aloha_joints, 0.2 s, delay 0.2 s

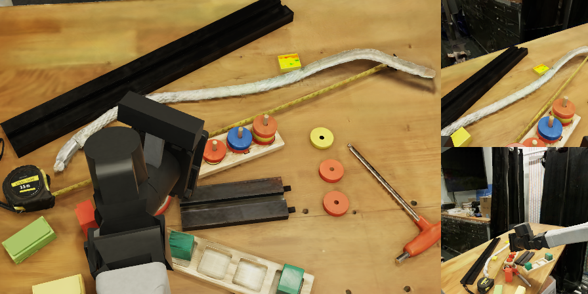R joints 17 113 92 0 32 16, 567 87 92, 91 -28 -31, -31 -95 -7, 32. Camera 150 -1 777, 52 5 -85, 9 -100 0
[0.290, 1.970, 1.598, 0.005, 0.553, 0.273, 0.44]

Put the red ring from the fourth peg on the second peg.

[0.287, 2.013, 1.607, 0.000, 0.540, 0.273, 0.30]
